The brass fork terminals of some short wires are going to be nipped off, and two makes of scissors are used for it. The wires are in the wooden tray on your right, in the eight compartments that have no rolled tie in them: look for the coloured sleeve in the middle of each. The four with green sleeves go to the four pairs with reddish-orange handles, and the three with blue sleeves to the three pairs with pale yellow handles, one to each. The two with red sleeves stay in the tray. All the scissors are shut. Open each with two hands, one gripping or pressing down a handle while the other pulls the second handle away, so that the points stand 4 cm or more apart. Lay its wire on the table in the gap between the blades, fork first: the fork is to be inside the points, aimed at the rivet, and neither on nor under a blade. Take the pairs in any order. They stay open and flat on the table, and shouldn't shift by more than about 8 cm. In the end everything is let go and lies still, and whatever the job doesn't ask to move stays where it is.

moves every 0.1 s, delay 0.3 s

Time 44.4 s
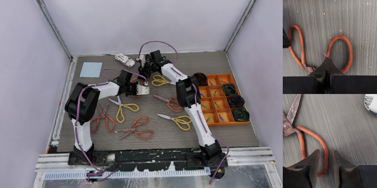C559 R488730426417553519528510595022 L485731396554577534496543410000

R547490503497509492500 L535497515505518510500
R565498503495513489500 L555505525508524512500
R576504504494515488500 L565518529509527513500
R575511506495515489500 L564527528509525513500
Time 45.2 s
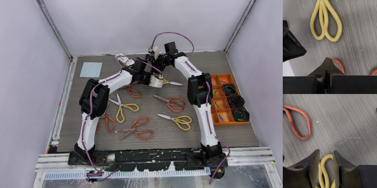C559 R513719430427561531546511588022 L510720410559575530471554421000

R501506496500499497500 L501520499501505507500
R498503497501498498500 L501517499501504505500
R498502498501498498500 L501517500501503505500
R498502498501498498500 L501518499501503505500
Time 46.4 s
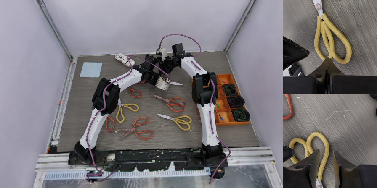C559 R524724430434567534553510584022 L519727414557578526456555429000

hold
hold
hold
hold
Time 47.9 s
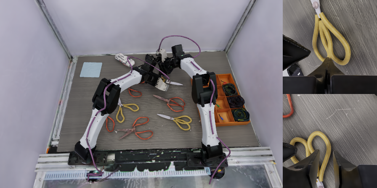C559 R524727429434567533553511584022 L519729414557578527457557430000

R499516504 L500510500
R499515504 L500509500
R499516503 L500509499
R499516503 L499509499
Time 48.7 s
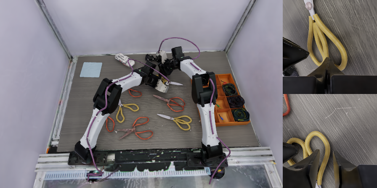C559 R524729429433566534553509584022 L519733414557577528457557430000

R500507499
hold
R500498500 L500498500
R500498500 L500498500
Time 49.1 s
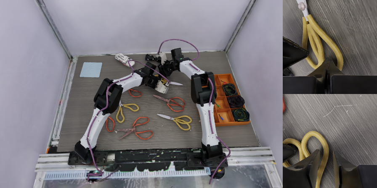C559 R524733429434567533553510584022 L519736414557578527457556429000

R500498500
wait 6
R500501501501500500478 L502505500
R500504502501500500478 L503511500501501498500
R500504501501500500486 L503508498
R500504500500500500490 L502505495
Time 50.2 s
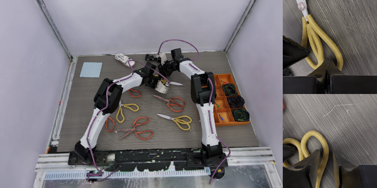C559 R524733429434567533553510584018 L519736414557578527457556429000

R500499497499500500490 L500505491500500500500
R500495496498500500491 L500504487
R500493496 L500505479
R500491497499499500491 L501506470497499503500
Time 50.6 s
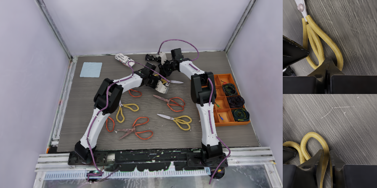C559 R524733431434566535553509584010 L520736415559575529458559431000

R500492497 L503505461496499503500
R500493496 L506505458495499503500
R500494497 L508504459494500504500
R500496497498499500491 L509503462494500504500
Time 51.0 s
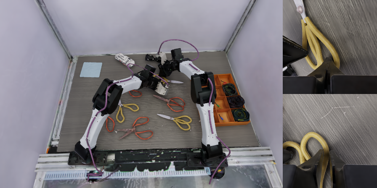C559 R523733431434566535553509584010 L520736412560574532459562433000

R500497497 L507503469494500504500
R500499497 L504504473494500504500
R500498497 L500500482495500504500
R500498497 L496497488495500504500
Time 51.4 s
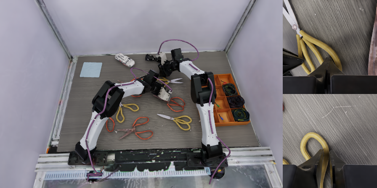C559 R523733430433566534553509584010 L524736403559575530458561432000

R500498497 L495497490496500504500
R499498497 L495497490496500504500
R499498497 L496497491496500503500
R499498497 L496497491496500503500
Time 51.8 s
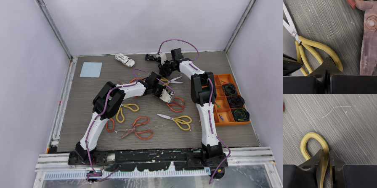C559 R523733430433566534553509584010 L526736400559575529458560431000

R500498498 L496497491497500503500
R500498499 L496497492497500503500
R499498501 L497497493497500503500
R498497502 L498497495
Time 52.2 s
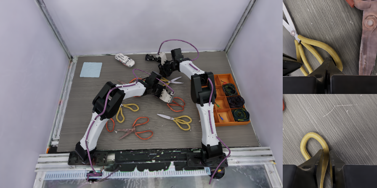C559 R524733429434567533552510585010 L525736400559576529458559431000

R498498502 L499497497
R499498503 L499497499
R499498504 L500498501
R500498504 L501498502
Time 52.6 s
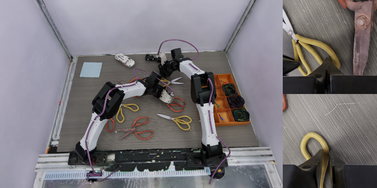C559 R524733428434568532552512585010 L525736398557578526456556430000

R499498504 L501498502
R500498504 L501498502
R500498504 L501498502
R500498504 L501498502
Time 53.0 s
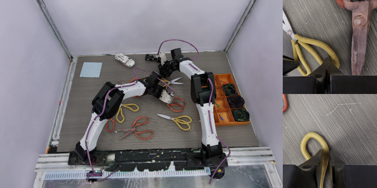C559 R523733428433568531552512585010 L524735397556579526456555429000

R499498504 L501499502
R500498503 L501499502
R500499503 L501499502
R501499502 L501499502
L501499502
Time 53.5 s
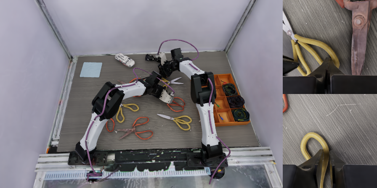C559 R523733429433567531552512585010 L524735397556579526456555429000

L501499502
L501499501
R502500501500502499517 L501500506
R502499501500502499517 L500500510499500500500
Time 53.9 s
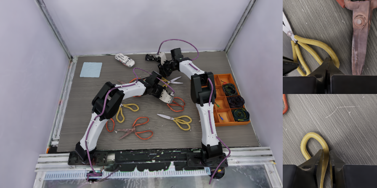C559 R523733429433567532551511585010 L524735397556579526456555429000

R502492501500502499515 L501490510500500499500
R501486498500502500500 L502482509501500498500
R501475495 L501480503501500498500
R500465493499500501500 L499475500500500498500
R506458487497500501500 L506466492497500496514
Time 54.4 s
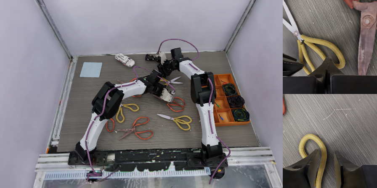C559 R523732431433566534552509585025 L525732398557578527456556430000

R511451480496499500500 L513457484494500494506
R522464454487499498489 L520462471488499493509
R530480431478498496489 L524472456481499493500
R537495411471498494484 L528491441474500496514
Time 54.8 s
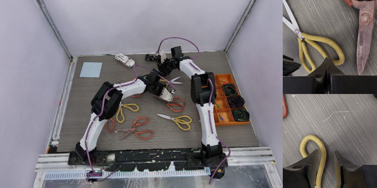C559 R523728431433566534552509585025 L524729397556579525457554428005

R540507399466498493492 L528505433469499499510
R540511397466498493488 L529506434468499500511
R540508399467498493495 L529509436469498501505
R537507407470499494500 L527520441471499503500
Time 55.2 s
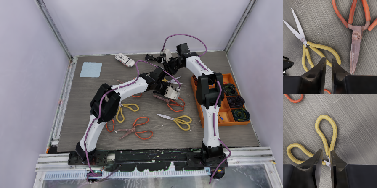C559 R532721418436572527554517583009 L531721387559579516461545420015

R534507414473500495500 L524530445473500505500
R525507431478500496500 L517532458478500505500
R517506445482499497500 L511529470483500504500
R509501462488498498500 L504521482489500502500
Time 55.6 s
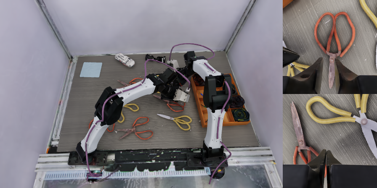C559 R543724396441580507556534576000 L541718371560580499463527411022

R505498470491498499500 L503514490492501501500
R504496473492499499500 L503511493495501500500
R503495475492499499500 L503511494495502500500
R503495475492499499500 L503512494495502500500
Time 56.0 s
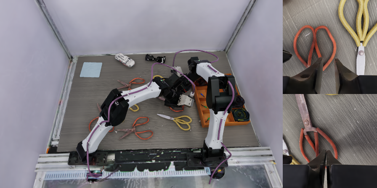C559 R548727386442582499557541571000 L544723363557582490463514408022

R503495476492499499500 L503512494496502500500
R503495478493499499500 L503511495496502500500
R502496483494499500500 L502508497497502500500
R502498489496500500500 L502504498
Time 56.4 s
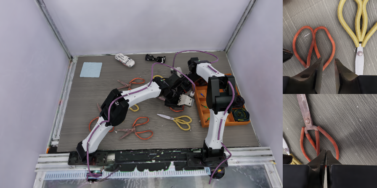C559 R548727384443582498557542571000 L544723363557581488463512408022

R501501494
R500502497 L500497501
L500497501
R499500502 L500498502
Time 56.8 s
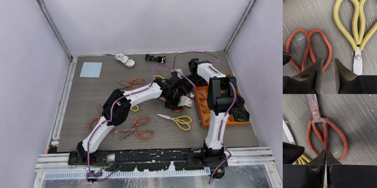C559 R549726380443582493557545569000 L544727362556581485462509408022

R499500502 L500498501
R499500502 L500498502
R499500502
R499500502
hold
R499500502
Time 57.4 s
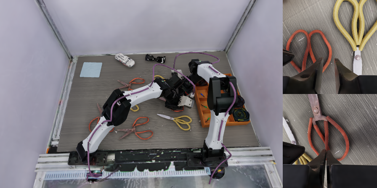C559 R549726379443582492557546568000 L545726362557581484462509408022

R499500502
hold
R499509503 L501507502502500499500
R499519505 L502513503
R499524503 L501522502
R499528500 L499530500
R499527498 L497531499500499501500
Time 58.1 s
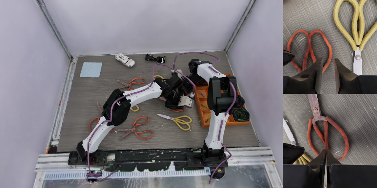C559 R549726380443582493557545569000 L545726362557581485462509408022

R500525498 L497525499
R500521498 L499518501
R500517498 L499514500
R500515497497500500500 L498513500
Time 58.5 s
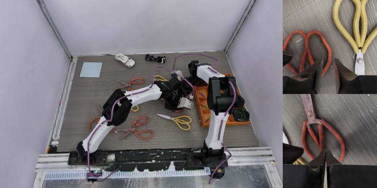C559 R549730380443582495557543570000 L545730362557580485462510408022

R500514496496500500500 L497513500
R500514496496500500500 L497514499
R500514495496500500500 L497514499
R500512496496500500500 L497512499
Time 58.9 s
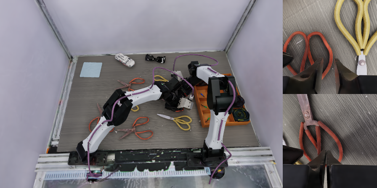C559 R549731381443582496557543570000 L545731362558580485462511408022

R500508497 L498509500
R500502499 L499505500
hold
R499498501
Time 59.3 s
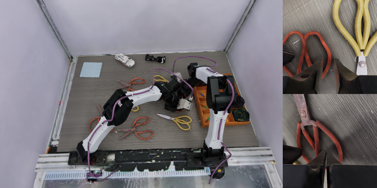C559 R549734380443582493557545569000 L545734362558580485462510408022

R499498501
hold
hold
hold
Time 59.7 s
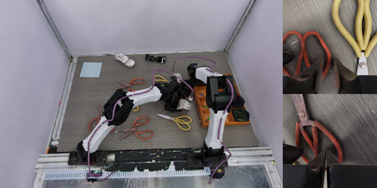C559 R549735380443582493557546569000 L545735362558580485462510408022

hold
hold
hold
R500502501501499500500 L500502499499500500478
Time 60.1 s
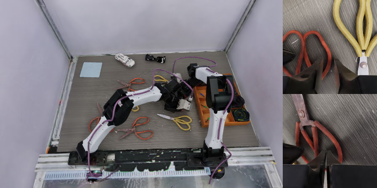C559 R549735380443582493557546569000 L545735362557581486462511408022

R501505501 L499504499499501500478
R505505498 L499504499499501501486
R509504496499500500500 L499503499499501501495
R511504495 L499499499500501500495
R512503494497500500500 L500495499500501500495
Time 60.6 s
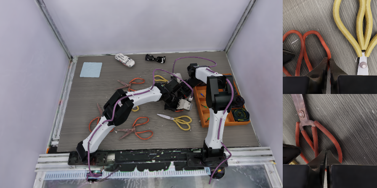C559 R549735380443582493557545569000 L545735362557581486462510408006

R510504502497500500500 L501492500
R507505510496499500500 L502489501
R498505520497499500500 L502490501
R491504525497499500500 L502492501
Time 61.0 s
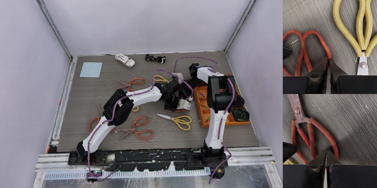C559 R551735380443582494557545568000 L545735362557581486462510408006

R488503527499499499500 L502494501
R487503529501499499500 L502496501
R489502525 L502497501
R492502518501500499500 L501499500
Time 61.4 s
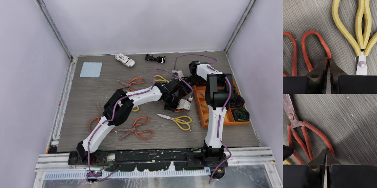C559 R551735386442581492557548567000 L544735362557581485462510408006

R499498509
R502494503500501498500 L501498500
R502495501
R502497500
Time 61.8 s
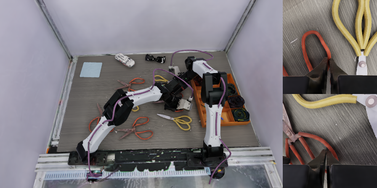C559 R547735394442581493555546570000 L544735362557581485462510408006

R502497500 L501498500
R503497500
R502497500
R502497500
R502497500
R502497501 L501498500
R501497501
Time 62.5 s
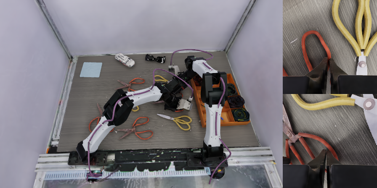C559 R547735394442581493555546570000 L544735362557581485462510408006

R500497500
R500498500
hold
hold
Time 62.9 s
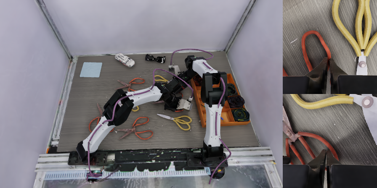C559 R547734394443582493557545569000 L544735362557581485462510408006

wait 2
R503495497 L501497501500500500518
R506492493 L502495501500500499518
R505489493501500501500 L502488501501500498516
R503486493 L502481501
R503477499504499502500 L504469501501500496500
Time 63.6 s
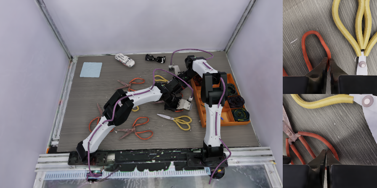C559 R547734394443582493557545569000 L544735362557581485462510408013

R502470503506499502500 L505457502502499495500
R506473499507499498514 L513447503505499492500
R509477496508498494506 L521439504509498488500
R516483475509498487513 L528447491511498485488
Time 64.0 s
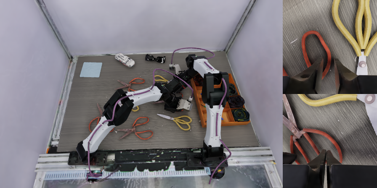C559 R548730393443582494557545569000 L544734362557581485462510408022

R521493453509498482506 L531459476512498483488
R527502431508498478518 L531474460512499482486
R528503427510497476512 L532484453511499482494
R525508430510496478509 L530492456510498483492
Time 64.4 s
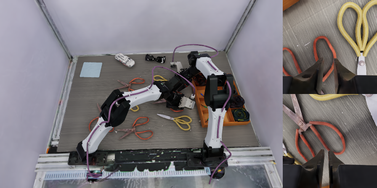C559 R551723389448585499559537571009 L548724360563577489462519409015

R523514433509497480500 L528496460508498483500
R517517454506498485500 L522493476506496486500
R512518472504499489500 L517489489504495488500
R507513493503500493500 L515481503503494490500
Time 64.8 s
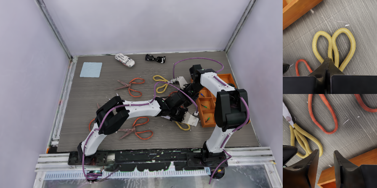C559 R558722362467594501562521575025 L554727341570571491458529414000

R504512501502500496500 L512479509503494492500
R503509502 L509480509502494494500
R501508502 L507482508501495495500
R501508500 L506483507501495495500
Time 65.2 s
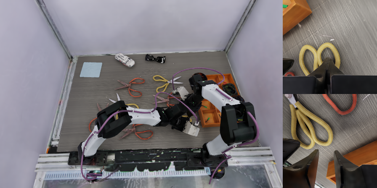C559 R561724352476597504562512577025 L556730334574567492459535415000

R501508500 L505483506501496496500
R501507499 L504484505500496496500
R500505499 L503487504500497497500
R500503500 L503493502
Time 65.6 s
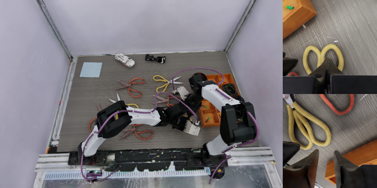C559 R561725353477597505563511577025 L557729335575565494462536415000

R500502500 L501499502
R500502499 L500502501
R500502499 L500503500
R500502498 L500503500
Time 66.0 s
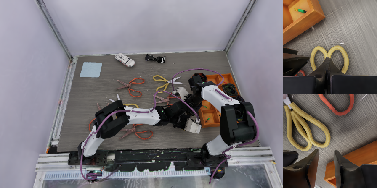C559 R562726353478597506563510577025 L558725336578563497466538414000

R500502498 L500503500
L500503500
L500502500
L500502500
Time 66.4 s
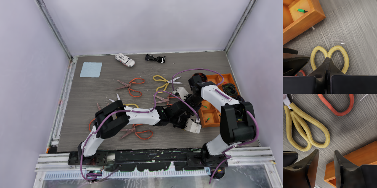C559 R562726353478597505563510577025 L558725337578563497466538414000

L500502500
L500502500
R499508502501500500500 L500511500
R499516504 L501519500501501500500
R499522503 L500525500
R500522503 L499532499
R500516504 L496535498499500503500
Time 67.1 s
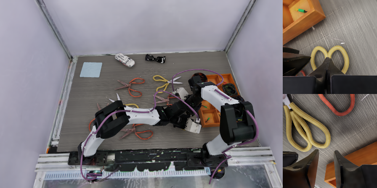C559 R561727352478597505562510577025 L559725337578562497466538414000

R499510505 L495531498499500503500
R499505506 L496523498
R500502505 L496518498
R500500504 L496516499
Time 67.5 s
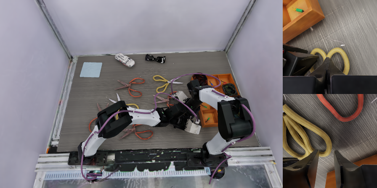C559 R562734351478598503562512577025 L560729337579561497466539414000

R500500503 L495517498499501503500
R500499503 L494518498499501504500
R500499502 L494518498499501504500
L494517498499500503500
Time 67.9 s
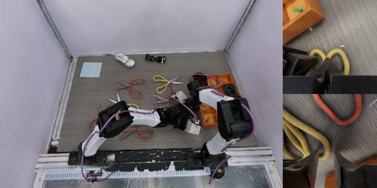C559 R561735352478597505562510577025 L560730337579561497467540414000

L495512498
L498505499
L501498501
L501498500
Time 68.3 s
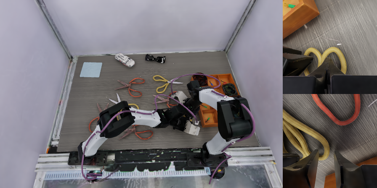C559 R561735352478597505562510577025 L559734337578563497466538414000

L501498500
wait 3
R500503502499500500475 L501504500
R500507503499500500475 L502510501501501499500
R500506502499500500484 L499508499
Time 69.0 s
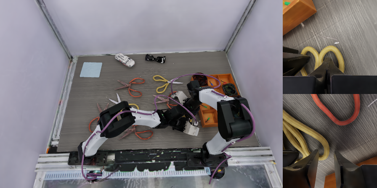C559 R561735352478597505563510577025 L558734336578563497466538414000

R500505502499500500489 L496505496
R500501502500499500489 L492504493500500500500
R500497502500499500489 L491504491
R500495503 L484504485
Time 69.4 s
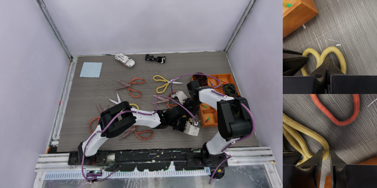C559 R561735352478597505563510577011 L559734337579561497467540414000

R499492505502499501490 L478504480499499504500
R500493504 L471504474498500505500
R500494503501500500490 L469504472498500505500
R500496502 L466504476497500506500
